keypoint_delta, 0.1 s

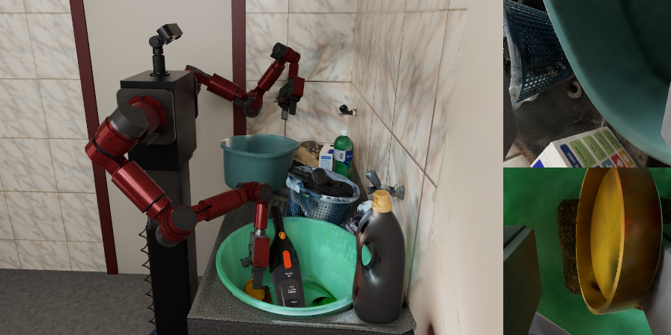R 14 765 1071, -8 92 -39, -10 38 92, 37. L 158 402 1769, -13 79 -59, -40 50 76, 56. Camera 791, 0 34 94, 100 0 0

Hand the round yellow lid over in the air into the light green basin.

R500500500499502504500498496 L494520518481492501476502505
